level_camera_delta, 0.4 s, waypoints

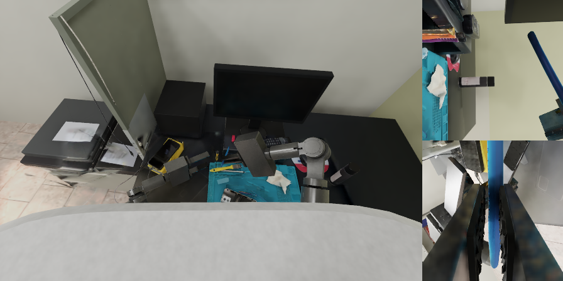R 58 645 344, -75 63 21, 49 74 -45, 7. L -26 724 383, 89 3 46, 5 -100 -3, 94. Base. Camera 909, 0 83 56, 100 0 0

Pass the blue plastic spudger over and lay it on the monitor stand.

R501500501500500500496 L502496500487497490501 B500500500
